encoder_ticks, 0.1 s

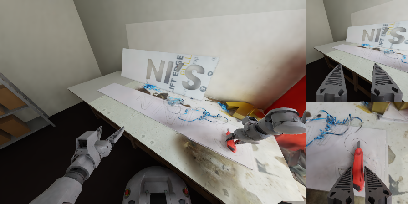R joints -102 -70 45 -107 129 -55 -55, 345 -520 46, 25 -11 -96, -42 -91 -1, 45. L joints 127 -3 -9 -164 -5 18 -6, 349 260 205, 93 0 -36, -1 -100 -2, 119. Base. Camera 53 28 628, 79 -1 -62, -1 -100 0
884,1246,2555,826,3514,1421,1421,45,3496,2013,1945,180,1992,2250,1976,119,0,0,2048

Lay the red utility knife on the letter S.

843,1224,2567,832,3516,1450,1447,0,3496,2013,1945,180,1992,2250,1976,119,0,0,2048
